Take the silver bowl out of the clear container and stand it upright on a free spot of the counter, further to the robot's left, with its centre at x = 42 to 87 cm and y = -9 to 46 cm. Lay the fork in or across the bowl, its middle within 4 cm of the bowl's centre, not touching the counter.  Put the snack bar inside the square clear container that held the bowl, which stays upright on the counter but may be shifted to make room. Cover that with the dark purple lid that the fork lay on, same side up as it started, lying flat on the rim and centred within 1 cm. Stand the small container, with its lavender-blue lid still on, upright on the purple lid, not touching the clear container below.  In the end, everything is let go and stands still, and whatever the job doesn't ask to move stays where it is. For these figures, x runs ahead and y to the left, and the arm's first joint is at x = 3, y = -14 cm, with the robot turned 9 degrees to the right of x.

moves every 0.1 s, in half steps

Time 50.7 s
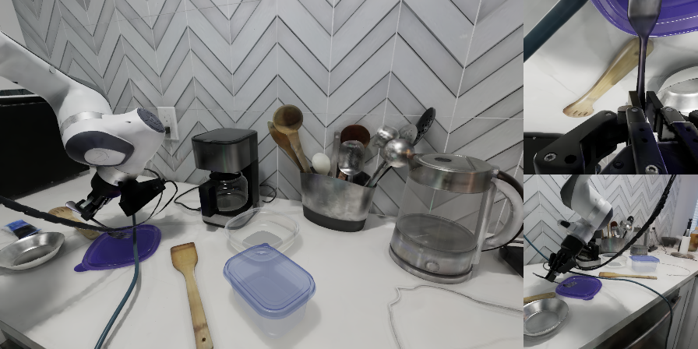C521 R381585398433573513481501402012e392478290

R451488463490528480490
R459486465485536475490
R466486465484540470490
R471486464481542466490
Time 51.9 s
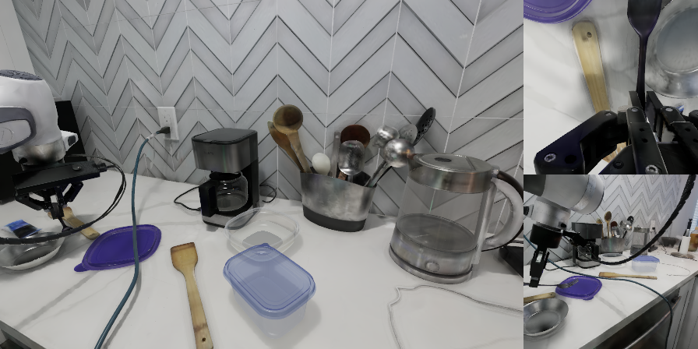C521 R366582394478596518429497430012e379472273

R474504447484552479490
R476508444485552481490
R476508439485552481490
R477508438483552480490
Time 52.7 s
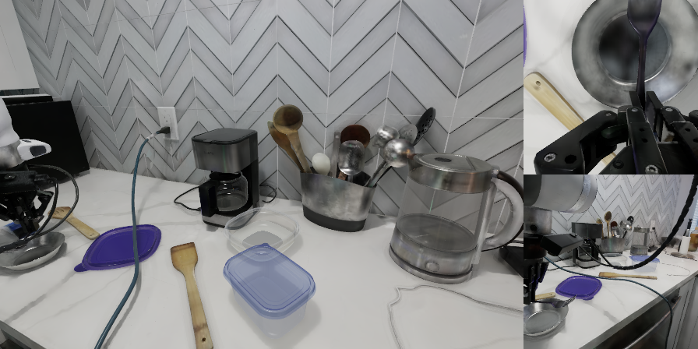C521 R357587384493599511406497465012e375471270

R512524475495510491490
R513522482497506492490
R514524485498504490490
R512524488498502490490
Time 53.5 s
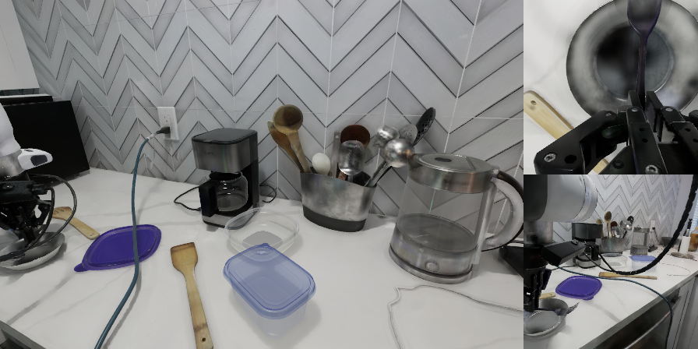C521 R357592383494599509405497468012e376472273

R511512492502500492490
R511508492502500492490
R511506492502502492490
R511506492502502492490
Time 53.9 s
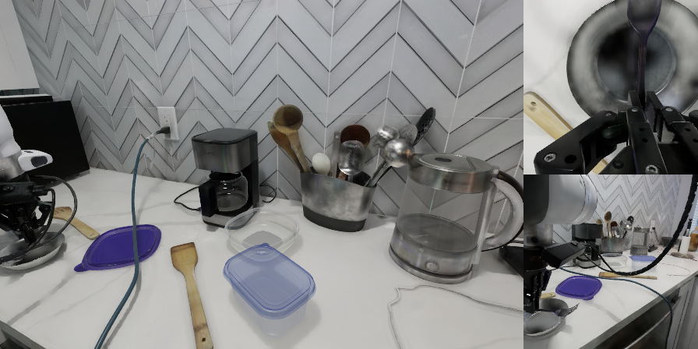C521 R357592383495599509405498468012e376472273

R509504491501502494490
R508502493
R509498495
R508496497
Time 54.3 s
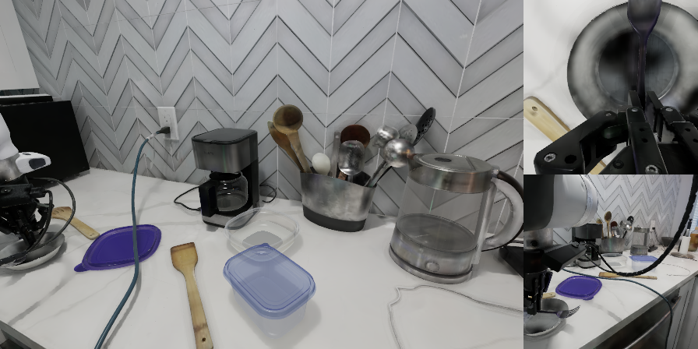C521 R358593382497600509405500468012e376472273

R505494498
R503494499
R501494498
R499496497
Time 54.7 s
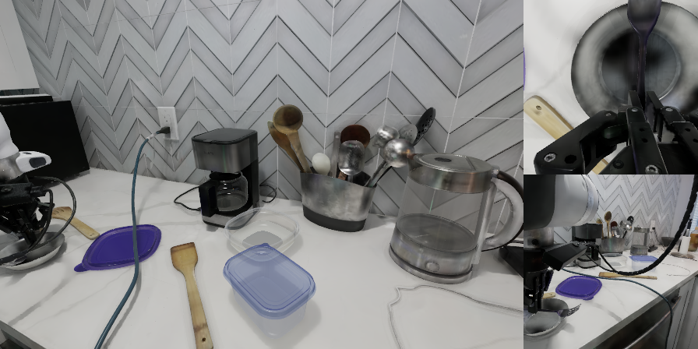C521 R359593382498600509405501469012e376472272

hold
hold
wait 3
R498506499
R498510499
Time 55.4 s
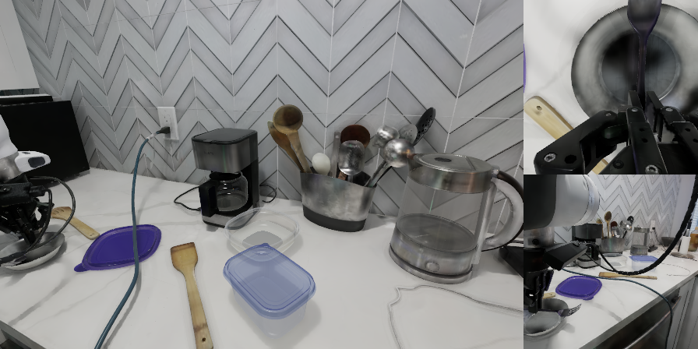C521 R359593382498600509405501468012e375472272

R498508499499500502518
R499508502499500502518
R498506504500500500518
R498504504500500500509
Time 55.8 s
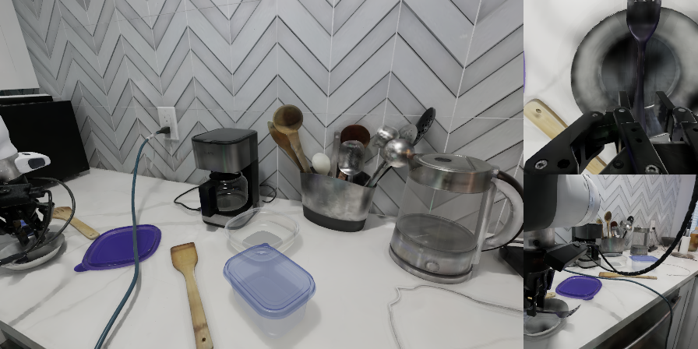C521 R359593381498600509405501468030e375472272

R498504504
R498504504
R498504504
R498504504
R498504504
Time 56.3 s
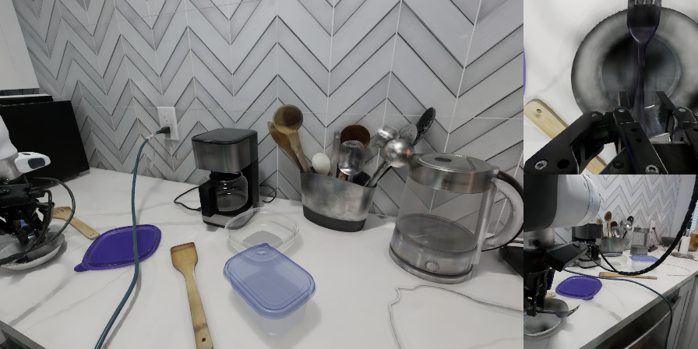C521 R359593381498600509405501469030e375472272

R498504504
R496504505
R497480505
R497454505
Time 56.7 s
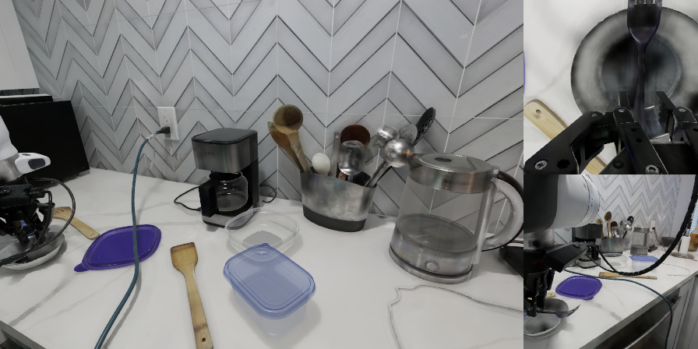C521 R359593382498600509405501469030e375472272

R495426511
R490406511
R478406514497486501538
R464418518496472500538
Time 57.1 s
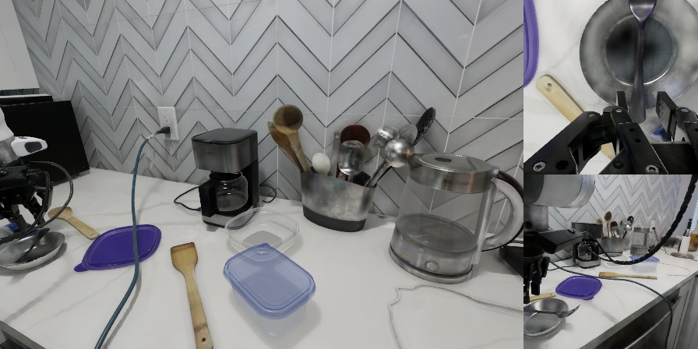C521 R358583385499599511406503466038e375471270

R445440526491458500535
R433460536489450499525
R425474548489444499516
R424486556487442498507
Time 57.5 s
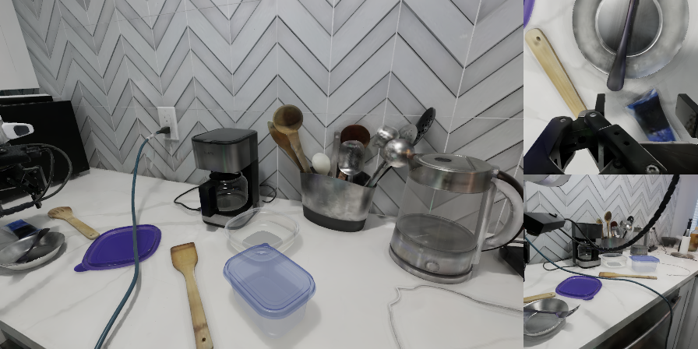C521 R349577390499600509416504447067e375472273

R423492562487442498500
R424492565487442498500
R423492567487440498500
R426490564487444498500
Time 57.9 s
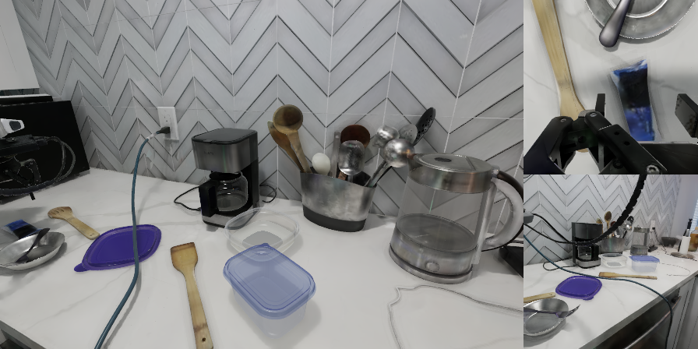C521 R338576398499600506433504426067e376475285

R445492549489456499500
R452496543489460499500
R460498536490462497500
R464498533490464497500
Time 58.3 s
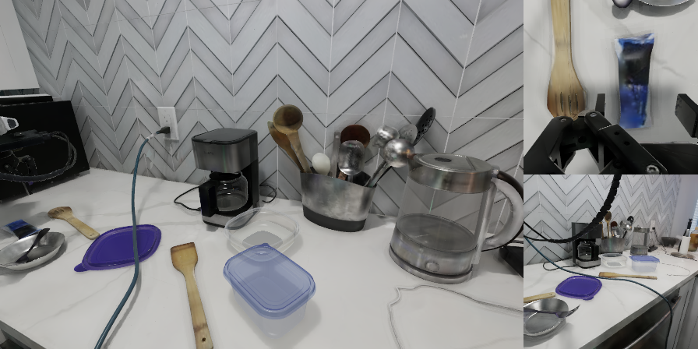C521 R331576405500600504448503415067e377480294

R470498525492470498500
R478504518492478498500
R488510512492486498500
R490512506494490499500
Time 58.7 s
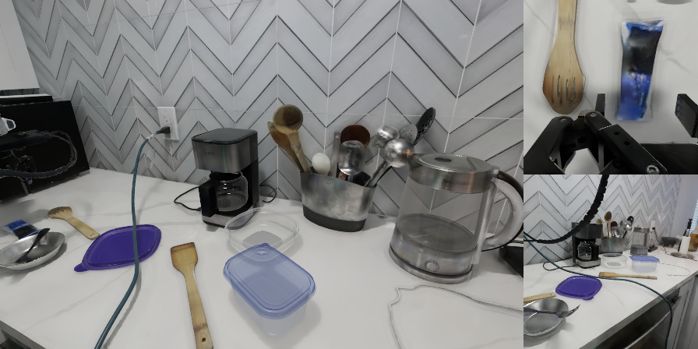C521 R328577408500600503455503411067e377483299

R494514504494490499500
R494514504494492499500
R494512504496492500500
R493510505496492500500
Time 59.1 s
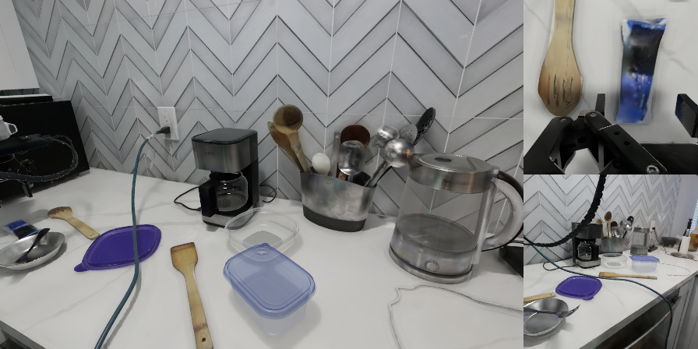C521 R327580408500600502456501410067e377484301

R494506504496492498500
R496500505498492499500
R496498503498494499500
R498496504497494501500
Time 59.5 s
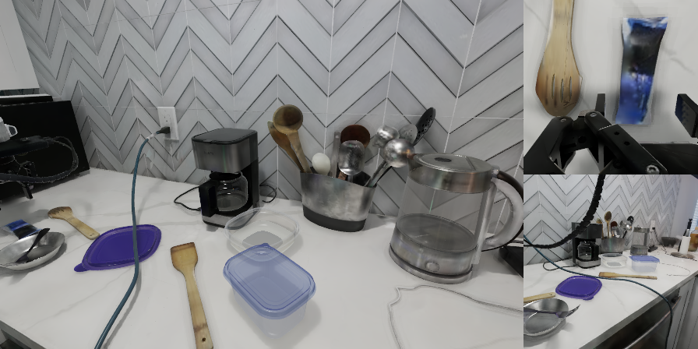C521 R327581408500600501457501410067e377484302

R498496504
R498496504
hold
hold
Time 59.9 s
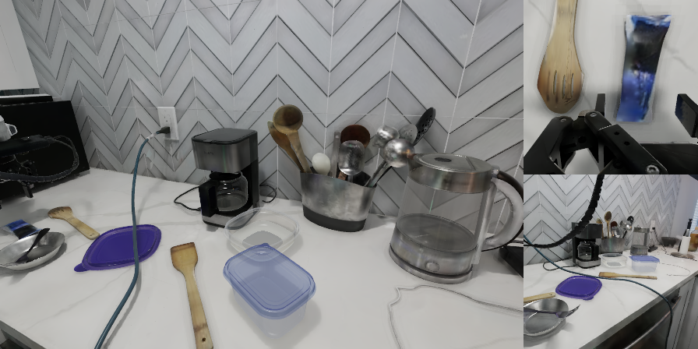C521 R326581409500600501459501409067e376485302

R502498496
R500498496
R500498496
R498498495
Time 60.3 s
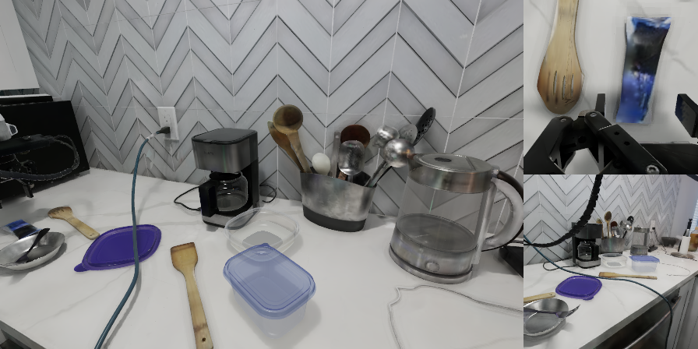C521 R327581409501600501460501409067e376485303

R497500496
hold
hold
hold
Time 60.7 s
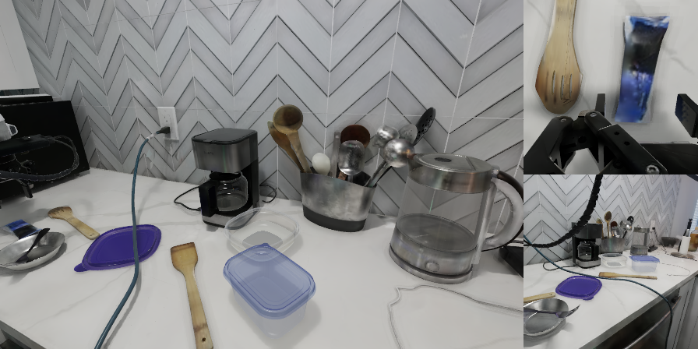C521 R326581408500600500459500409067e376485303

hold
hold
R501522494501504498508
R500544491501508498508
